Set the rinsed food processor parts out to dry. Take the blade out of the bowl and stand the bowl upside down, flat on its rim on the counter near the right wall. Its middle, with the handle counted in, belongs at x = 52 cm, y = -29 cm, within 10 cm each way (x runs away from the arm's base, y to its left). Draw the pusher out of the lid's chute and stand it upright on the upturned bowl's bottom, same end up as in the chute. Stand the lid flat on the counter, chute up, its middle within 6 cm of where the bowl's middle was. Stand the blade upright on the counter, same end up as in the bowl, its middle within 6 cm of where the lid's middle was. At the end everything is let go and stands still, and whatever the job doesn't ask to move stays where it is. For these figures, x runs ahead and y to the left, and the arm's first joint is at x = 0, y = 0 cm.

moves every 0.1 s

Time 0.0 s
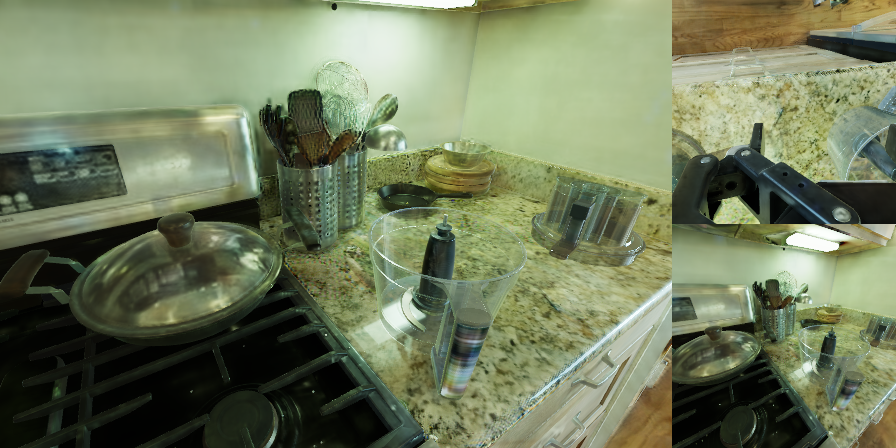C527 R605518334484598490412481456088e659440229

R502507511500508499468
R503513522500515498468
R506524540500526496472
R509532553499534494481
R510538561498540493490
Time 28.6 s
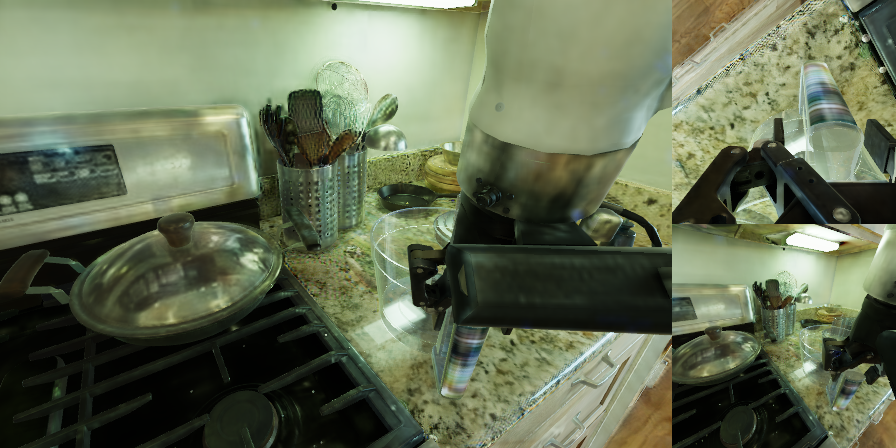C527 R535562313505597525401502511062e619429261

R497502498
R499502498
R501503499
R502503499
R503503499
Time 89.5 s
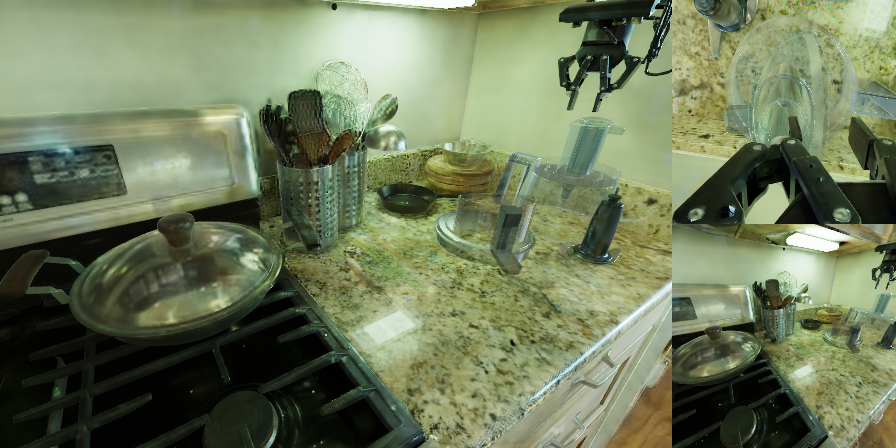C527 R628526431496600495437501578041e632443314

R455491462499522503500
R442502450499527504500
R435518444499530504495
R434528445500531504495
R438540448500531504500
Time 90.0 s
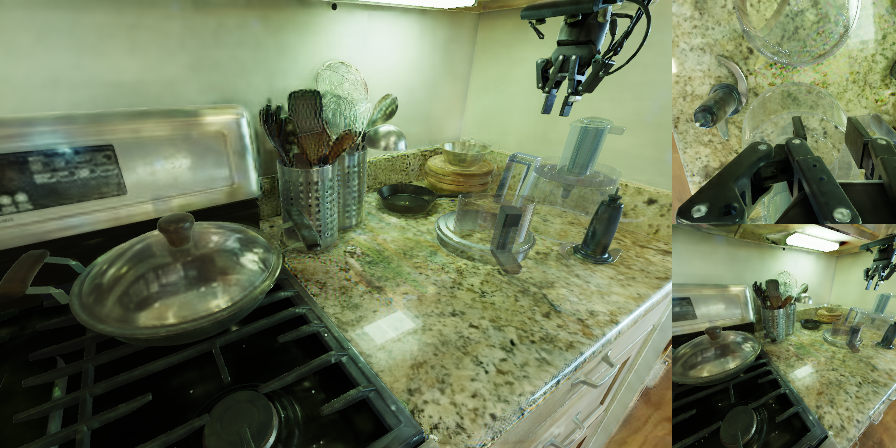C527 R606528418490599495467502594036e628438306

R442548452501530504500
R447551457501528504500
R451551460501527504500
R460541465501523503500
R469532470502519503500
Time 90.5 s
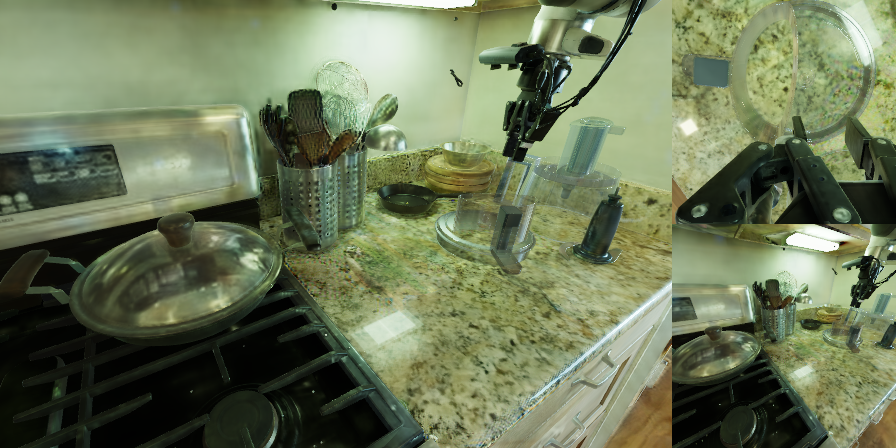C527 R584546406484599497500503600036e624436302

R483518479502512502500
R495508485502507501500
R502501490503504501500
R504498492503502501500
R504498492503502501500
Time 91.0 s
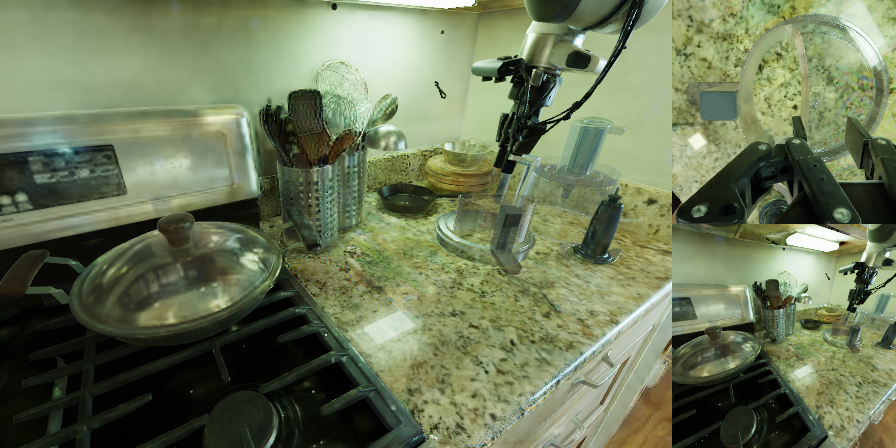C527 R580550404483599498507503600036e623436301

R504498491
R504499491
R503501491
R502502494
R501502497
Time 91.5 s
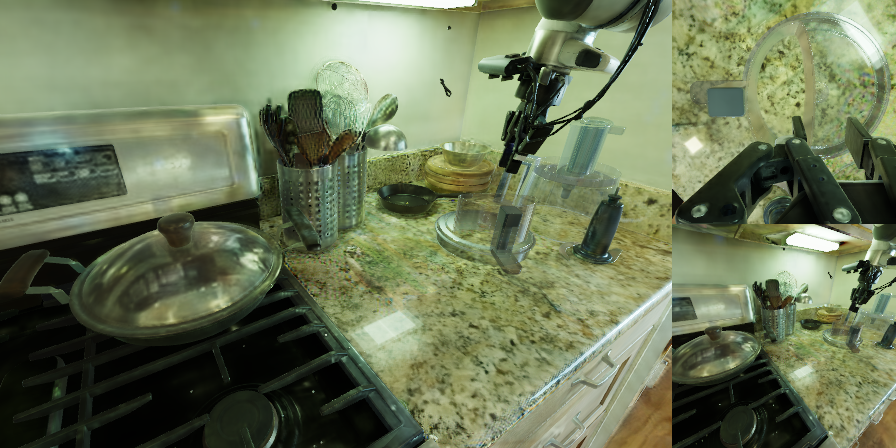C527 R582549401482598501509501600036e624434298

R499502500
R499501502
R499501503
R499501503
R499501503
R499501503
R499501503
R499501503
R499501503
R499501503
R499501503
R499501503
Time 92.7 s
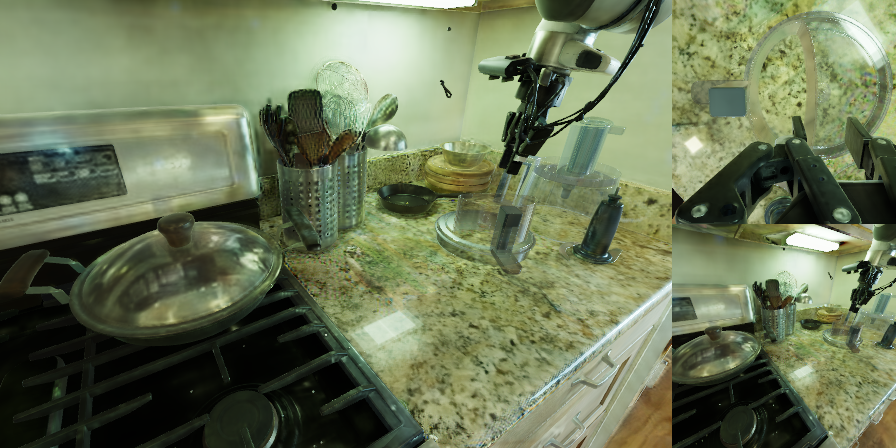C527 R582550401483598501509501600036e624434298

R499500502
hold
hold
hold
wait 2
R497515498499498500500
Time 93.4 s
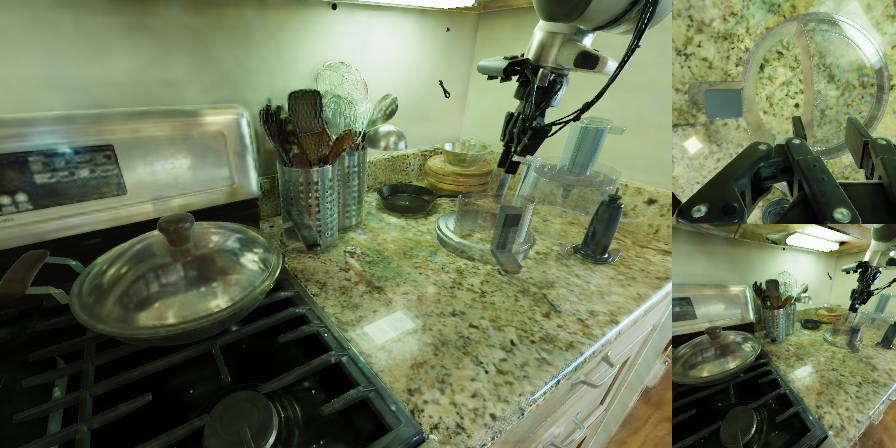C527 R581550402483598501509501600036e624435299

R493530498499496500500
R491540498500495500500
R490544500501495500500
R492541500501496500500
R494535499
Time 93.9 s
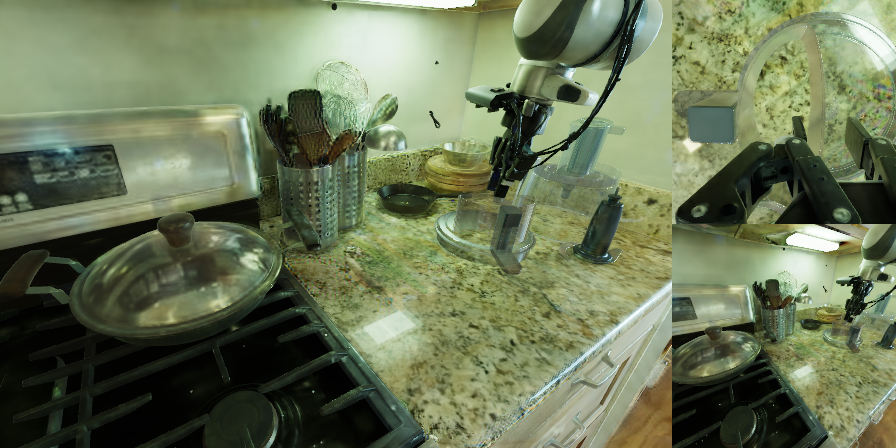C527 R579563402483599499506502600036e620438304

R496522499
R498511499
R499503499
R499499499
R499498498
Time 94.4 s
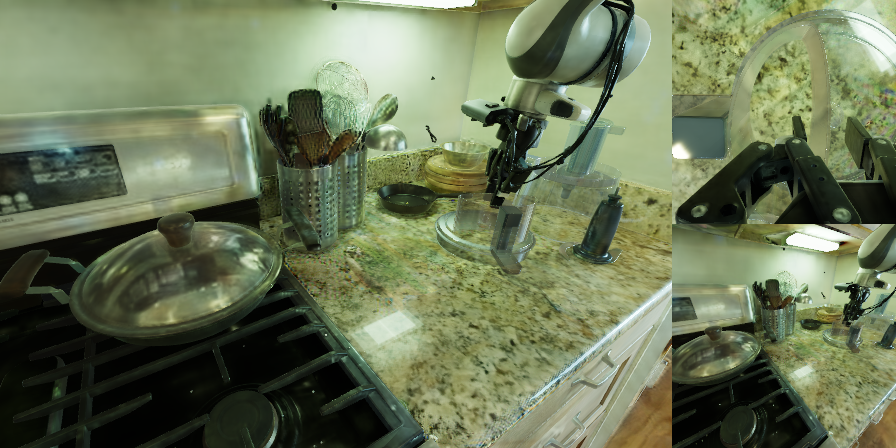C527 R578567402483599499505502600036e619440307

R499499498
R500499497
R501499497
R503499497
R503499497
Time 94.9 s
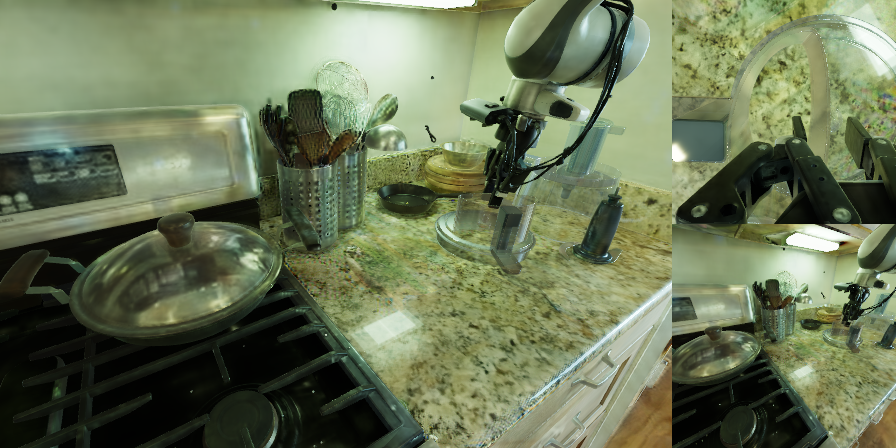C527 R577567402483599500504501600036e619440307

R503499497
R501498497
R500498498
hold
hold
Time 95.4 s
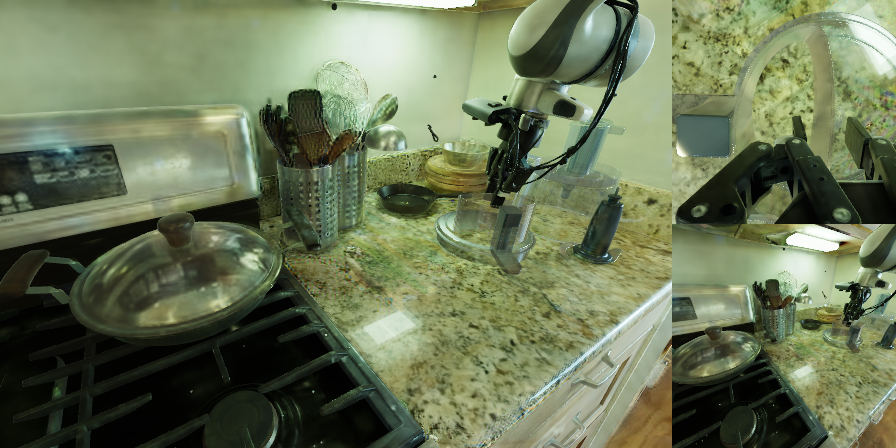C527 R578567401483598500504501600036e620440306

hold
hold
hold
R500501501500500500464
R500501501500500500464
R500501501500500500468
